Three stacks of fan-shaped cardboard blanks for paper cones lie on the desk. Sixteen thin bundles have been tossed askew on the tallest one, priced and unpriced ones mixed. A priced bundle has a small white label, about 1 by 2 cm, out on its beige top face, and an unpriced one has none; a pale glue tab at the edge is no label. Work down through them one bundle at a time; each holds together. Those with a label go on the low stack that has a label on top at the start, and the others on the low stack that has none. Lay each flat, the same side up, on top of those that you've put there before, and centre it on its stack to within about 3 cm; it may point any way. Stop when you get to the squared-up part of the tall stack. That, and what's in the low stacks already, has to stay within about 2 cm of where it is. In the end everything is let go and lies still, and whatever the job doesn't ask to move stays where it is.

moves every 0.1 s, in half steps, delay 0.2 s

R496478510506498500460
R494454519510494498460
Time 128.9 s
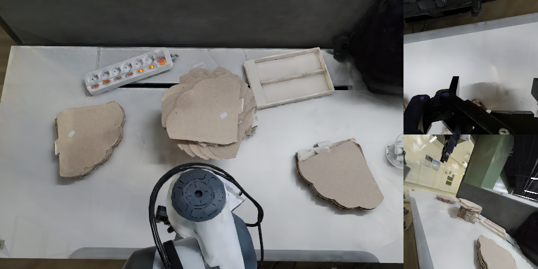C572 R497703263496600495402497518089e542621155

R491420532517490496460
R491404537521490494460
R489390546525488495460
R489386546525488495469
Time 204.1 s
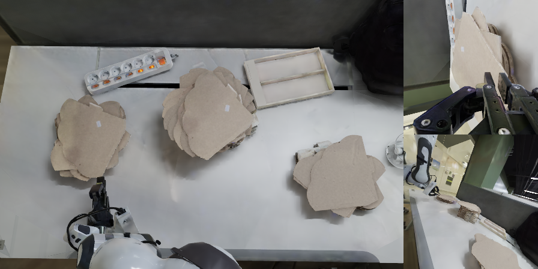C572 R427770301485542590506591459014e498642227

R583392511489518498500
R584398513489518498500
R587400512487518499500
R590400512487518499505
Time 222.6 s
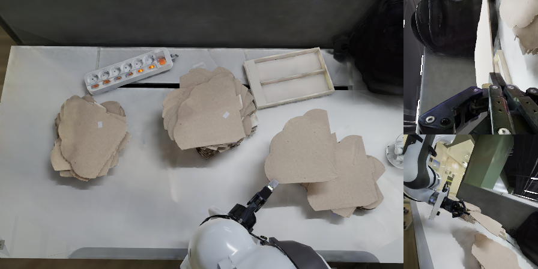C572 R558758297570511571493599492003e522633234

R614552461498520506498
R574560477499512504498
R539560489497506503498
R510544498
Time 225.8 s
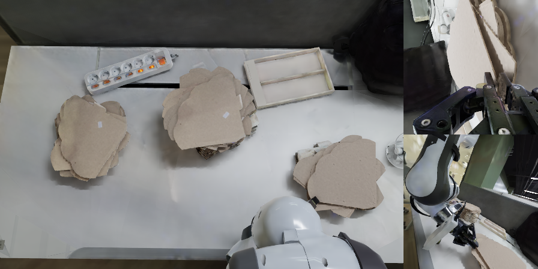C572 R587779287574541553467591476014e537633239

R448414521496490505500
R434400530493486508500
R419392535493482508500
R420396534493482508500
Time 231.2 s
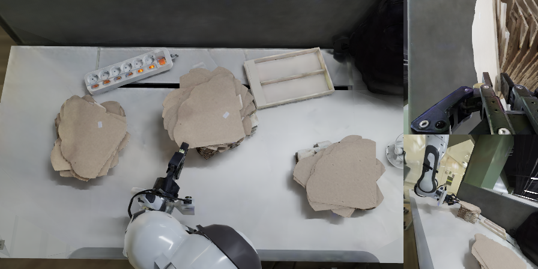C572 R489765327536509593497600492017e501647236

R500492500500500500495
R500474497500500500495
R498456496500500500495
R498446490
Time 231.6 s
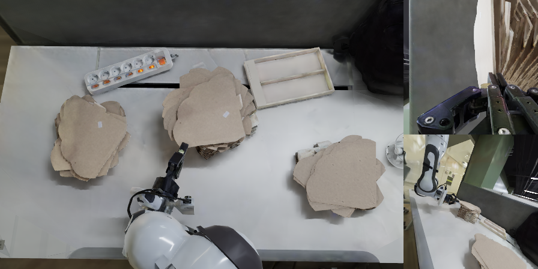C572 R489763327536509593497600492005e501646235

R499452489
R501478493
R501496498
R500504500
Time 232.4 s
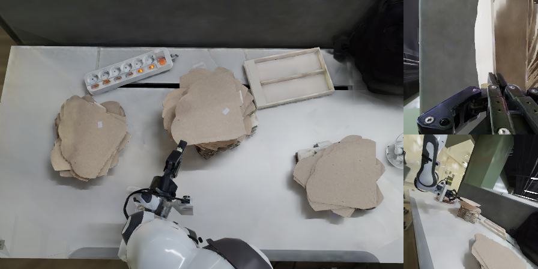C572 R489754325536509593497600492005e505639231

R473500492500496500496
R444498485500490500496
R396498476500480500496
R376502472500474500496
R363510468500472500496
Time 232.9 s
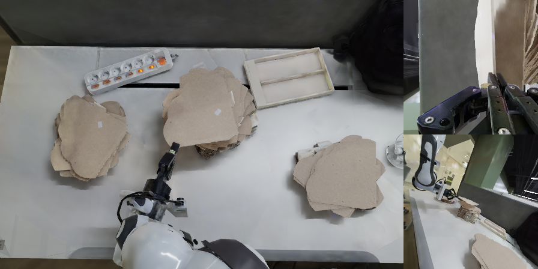C572 R480753323531509595497600491005e503640230

R365514470500472500496
R363518471500472500496
R362518470497472500496
R362520470496472499496
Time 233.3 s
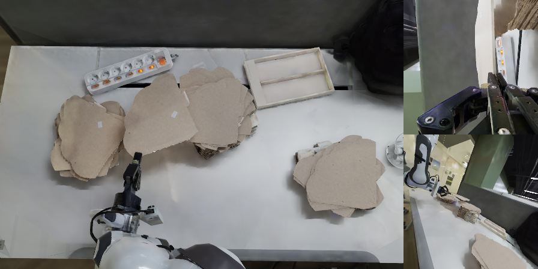C572 R453755316512509599499600491005e497643228

R362520470496472499496
R369530471494474500496
R373540472493474499496
R412550485494482498496
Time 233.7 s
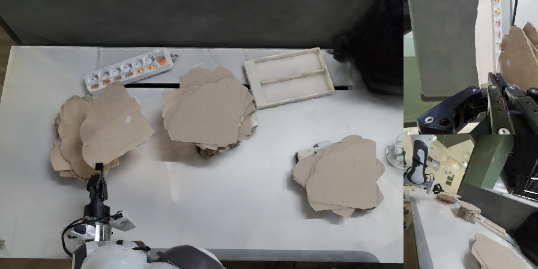C572 R424760309492512599501599488005e491649227

R450558493497490500496
R484546500
R490524499
hold
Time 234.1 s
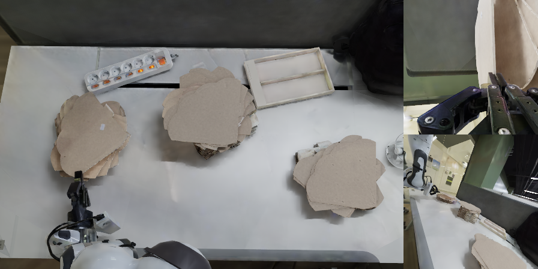C572 R409770305482516597503599484005e485658229

hold
hold
hold
R500504500491498498514
R499510502483500496506
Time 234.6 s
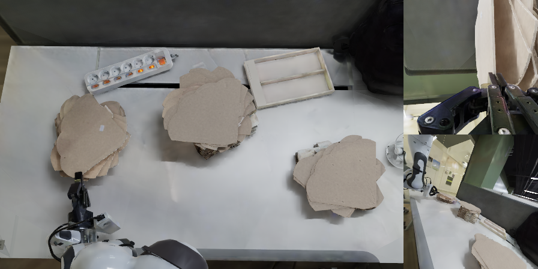C572 R408772305481516597503599485005e484660229

R502516504471500493508
R502516504466500494500
R501516498471500493500
R502508494481502494500
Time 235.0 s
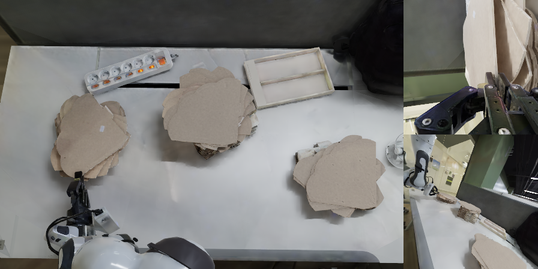C572 R408774306481530594506595471013e487657230

R505504467493502499500
R509500447
R530468460498504499500
R544442480497506497500
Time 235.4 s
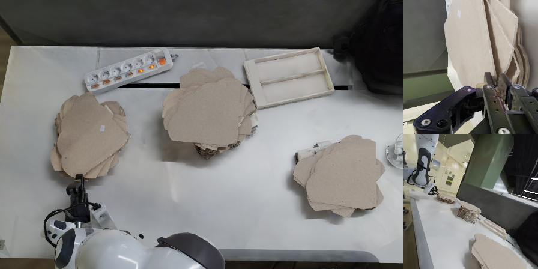C572 R409776302482541589508591460014e491653231

R570410508493512499500
R589402514490514499500
R599398517489518498500
R599398515489518498500
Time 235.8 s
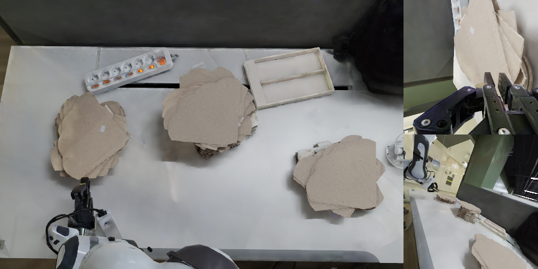C572 R419763300488543589505590457014e498641226

R603404516487518497500
R603408516489518498500
R606408515487518499505
R606412513487518499505
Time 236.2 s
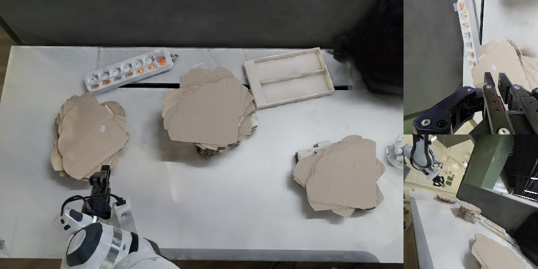C572 R439742304500550587500587450014e515625215

R610414511486518501500
R613414511487518499500
R614418506486520501500
R614420504486520501500
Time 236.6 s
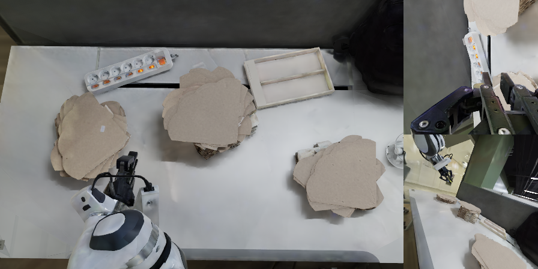C572 R461722308511557581491582444019e530617199

R609428500486518501500
R605434499487518502500
R579454497490514502500
R555468498493508499500
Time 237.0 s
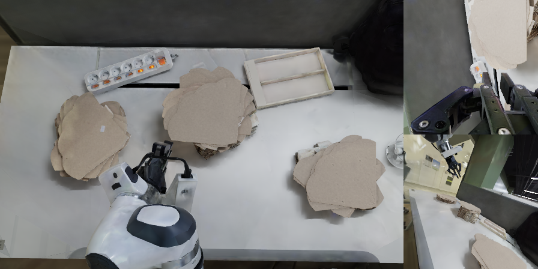C572 R484706309521564574482577439019e542615184

R522492496
R508498497
R498504496
hold
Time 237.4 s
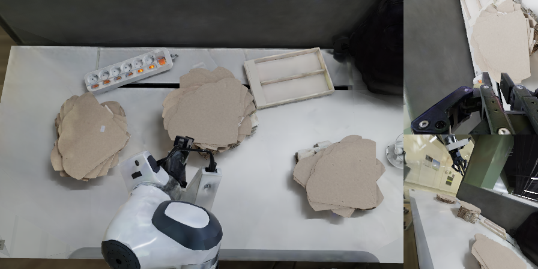C572 R494700309525567570478574437019e548615178

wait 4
R490526505502502501500
R482552511503502500500
R467594522508502497500
R461612532511502496500
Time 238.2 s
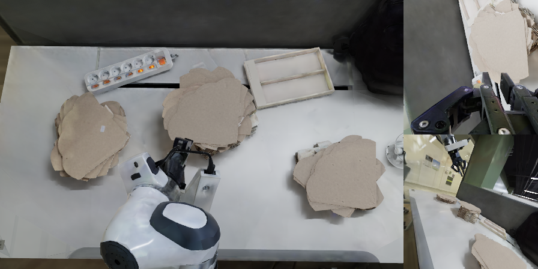C572 R493703309525567570477574437019e546615181

R456626536515502495500
R459624538518502495500
R460624537524502494500
R461626535526502491500
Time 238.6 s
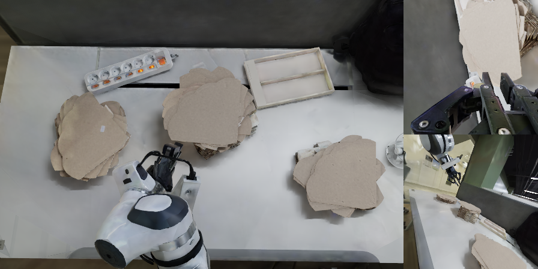C572 R486727314529561574479580443019e533617200

R468618536535500488500
R473612537540500485500
R488576529535500488500
R494546522526500491500
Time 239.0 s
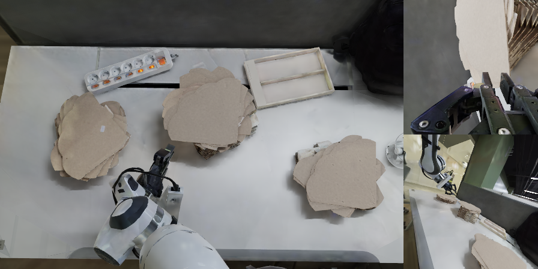C572 R479752320534542584485591461019e516629223

R498506514514498496500
R500498506
hold
hold
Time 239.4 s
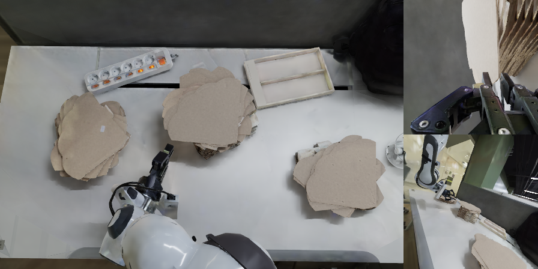C572 R478761323536526590491597476019e506640233

hold
hold
R502512504508500497500
R502522507519500493500
R502532513525500490500
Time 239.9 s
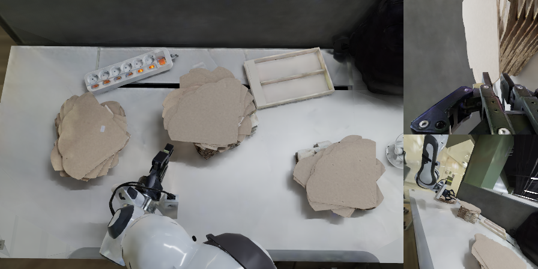C572 R478761324536525590491597477019e505641233

R501530520524500491500
R509510535511500496500
R514500542
R514496539
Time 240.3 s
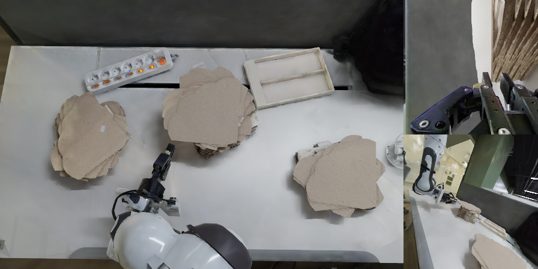C572 R479766327537509593497600491019e498650237

R512500532
R504504514
R499502504
R497500500500500500481
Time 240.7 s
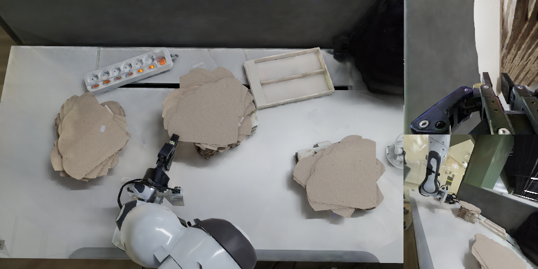C572 R482766333537509593497600491019e499651239

R499498502500500500481
R500494500500502500485
R500490500500502500495
R500472497
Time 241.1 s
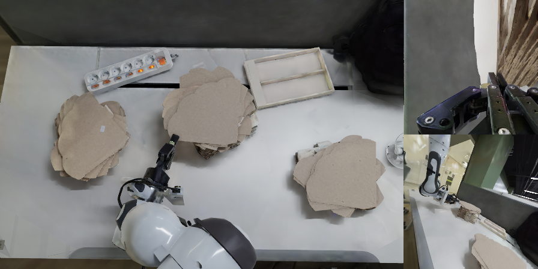C572 R482766334536509593497600492004e500651239

R500456494
R499446492
R501452490
R501478493
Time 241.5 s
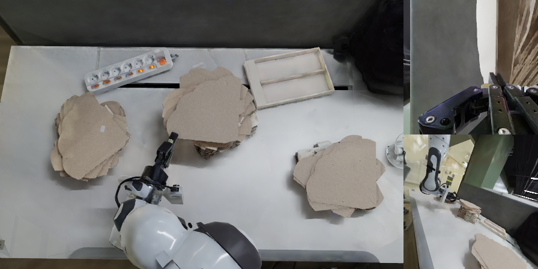C572 R481759334537509593497600492003e501648237

R503496497
R503504500
hold
hold
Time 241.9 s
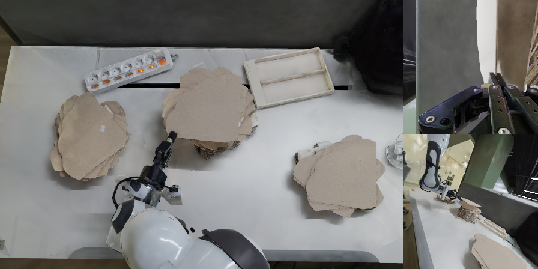C572 R481754333537509592497600491003e503643234

hold
hold
R523500486500504500498
R546498471500508500498
R583498450500514500498
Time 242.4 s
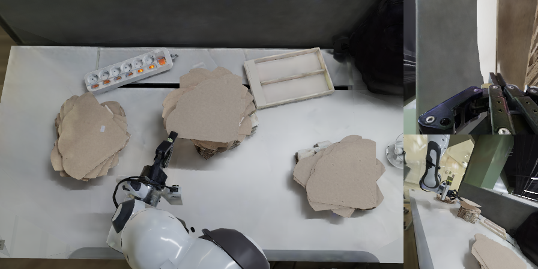C572 R482755332538509592497600491003e504643234

R601496442502516501498
R619502442500518500498
R623506448500518500498
R627508454500520500498
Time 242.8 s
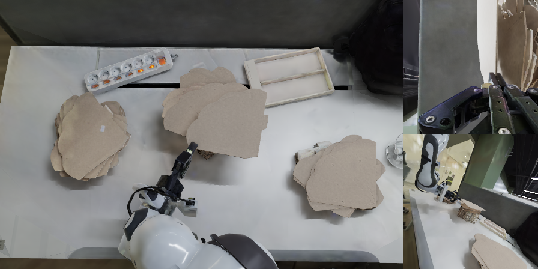C572 R499755323547509588496600492003e507639233

R625510457500518500498
R626512462499518502498
R628514466499518502498
R628516471497518503498
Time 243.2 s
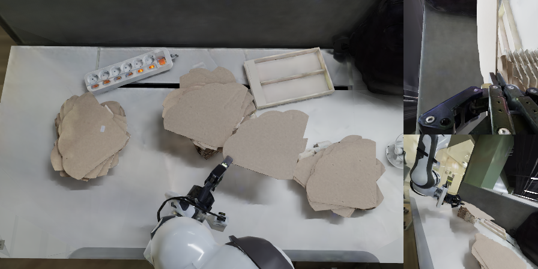C572 R526757314559509581495600492003e512636233

R627520473497516503498
R627522476496516505498
R627522476496516505498
R619534479496516505498
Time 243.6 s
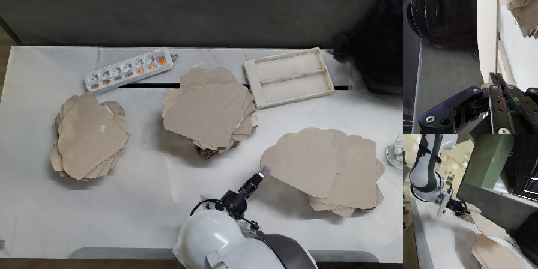C572 R553760307569511572493599492003e518636236

R613544479498514506498
R574556488499508504498
R544556496499504502498
R509540502
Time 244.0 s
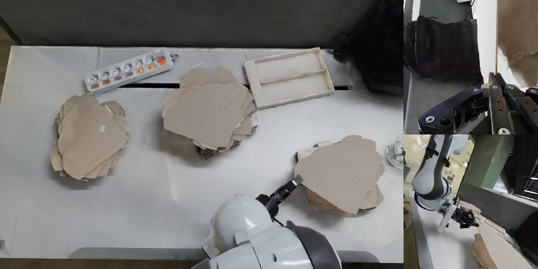C572 R577767302576515563488599490003e524639242

R502524501
R500506500
hold
hold
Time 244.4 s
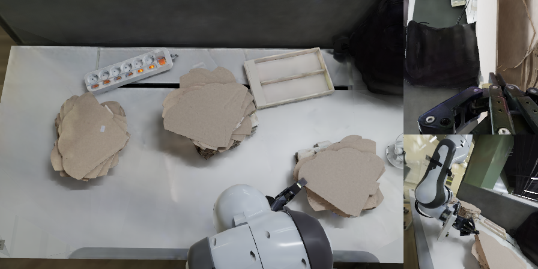C572 R580775302577516562488599490003e524645248

hold
R500504500495500506514
R502508501488500514507
R503512503482500524509
R509510502478500528500
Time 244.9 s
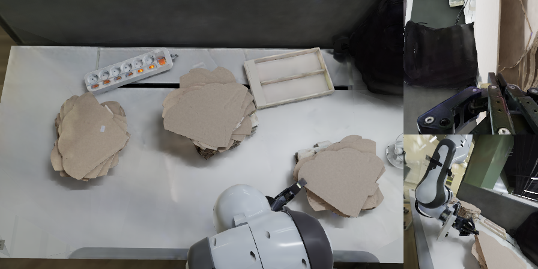C572 R579776302576519562485598488009e525644247

R501510498482500521500
R495506496488500514500
R472504481495498506500
R459498467
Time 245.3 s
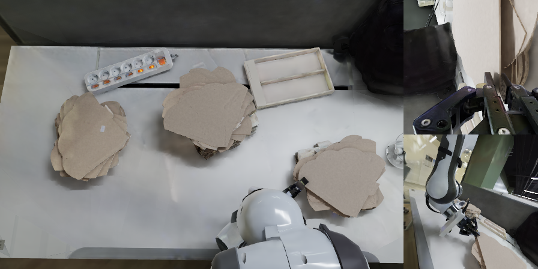C572 R580778302572539557470592476014e532636241

R448468471500498500500
R446446482499494502500
R433414497496490505500
R422400498493486508500
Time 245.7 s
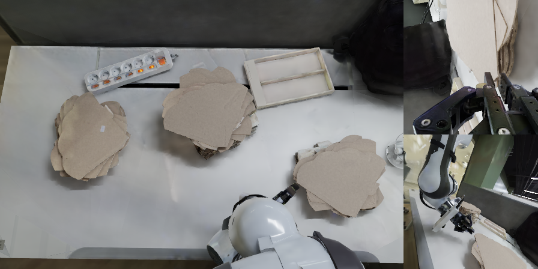C572 R571775298570541558469591474014e531631235

R408392505491484508500
R408398505491482508500
R409400511491482508500
R407402509492482506500
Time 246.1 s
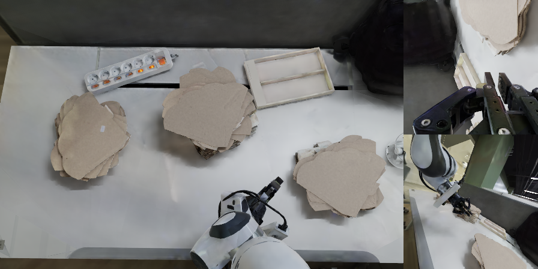C572 R555755299561547564467588467014e536619211

R404402509490482505505
R404404512489482506505
R402406515488480508505
R400406517489480506500
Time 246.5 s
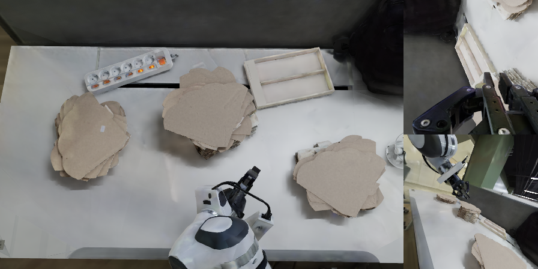C572 R535735302550553568469585457017e544615189

R399412515489480506500
R396414518488480505500
R402418518488480505500
R408424518488480505500
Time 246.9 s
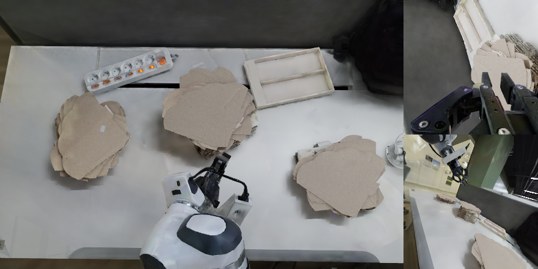C572 R513715305537560571472580447020e549615179

R431446512492484503500
R453464512493490502500
R479490506
R492496503
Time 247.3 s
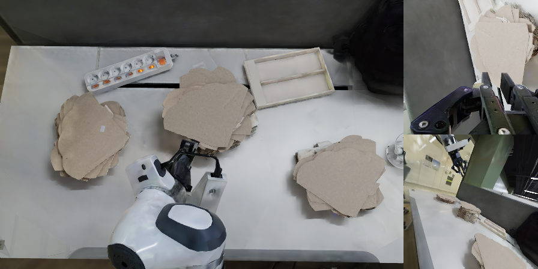C572 R496702309526566570477575438020e551615179

hold
hold
hold
hold
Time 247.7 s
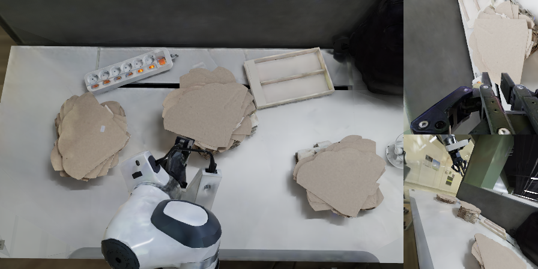C572 R495701309526567570477574437020e549615181

R491524508504500498500
R477552517508502497500
R460594534515504495500
R451610544518506495500
R448620550522508493500
R448620550524508491500
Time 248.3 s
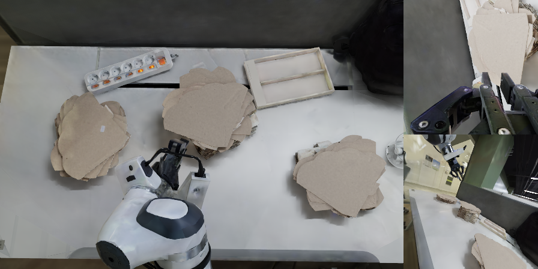C572 R490714313529562573478579442020e541615191

R448620553525506490500
R452624551525506490500
R461618551528506490500
R468612549529504488500
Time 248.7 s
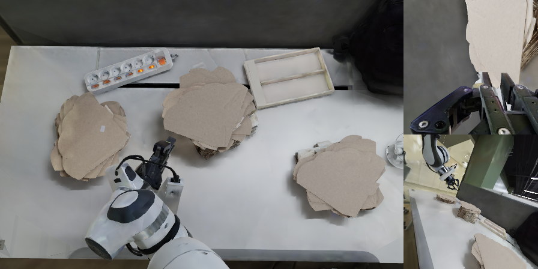C572 R480739322536547580481588456020e520624215

R481582540525502490500
R494556532521502491500
R498518517511500496500
R498504506
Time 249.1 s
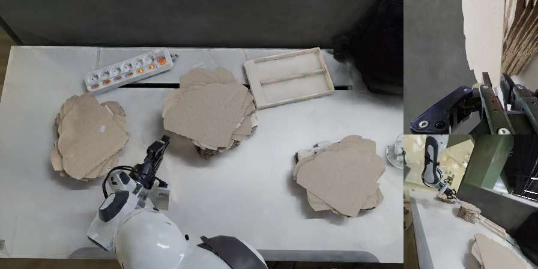C572 R476760330542529586488596474020e503642232

hold
hold
R501504498
hold
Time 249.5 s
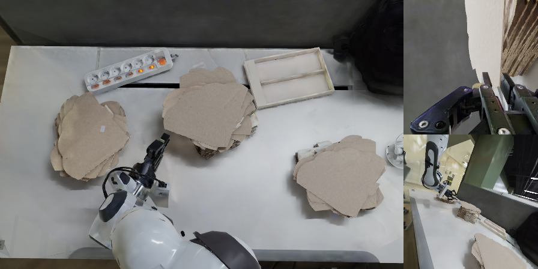C572 R475761332542525587489597477020e500645233

hold
R502512504510500495500
R503522508519500490500
R505530515523500488500
R504526520522500490500
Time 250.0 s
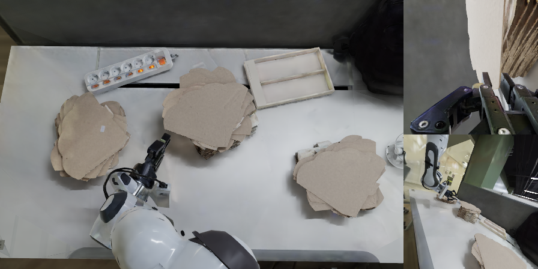C572 R476762332542521588491598480020e499647234

R511506530512500495500
R514500533
R513496530
R512496526
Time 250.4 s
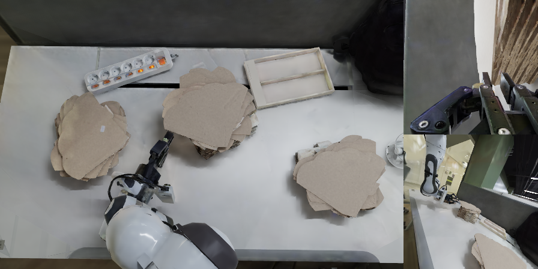C572 R478767336543508590497600493020e493657237

R505500512
R499500504
R497498500500500500480
R497496500500500500480
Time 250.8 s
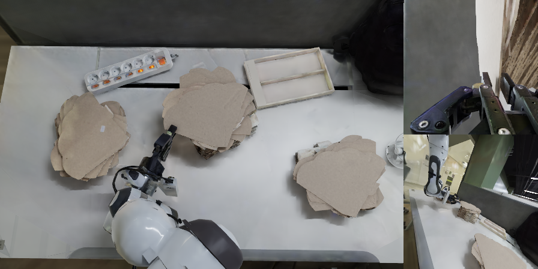C572 R480766341543509590496600492020e495657239

R498492499500500500484
R498490499500500500494
R498470496
R500452494
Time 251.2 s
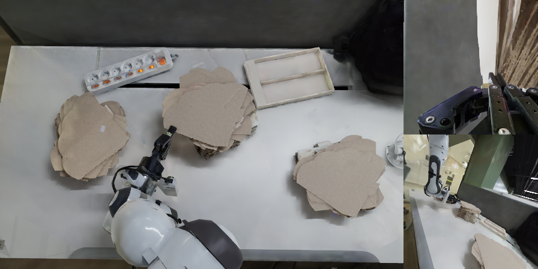C572 R480766341543508590496600492003e495656238

R499442492
R498452490
R498478493
R501494496
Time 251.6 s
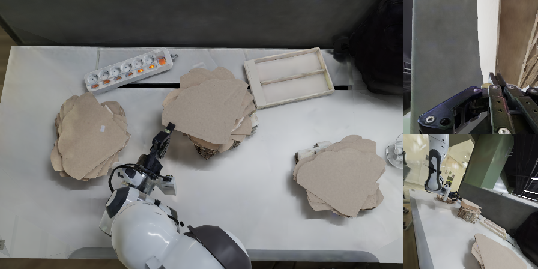C572 R479757340543508590496600493003e497650236

hold
hold
hold
hold
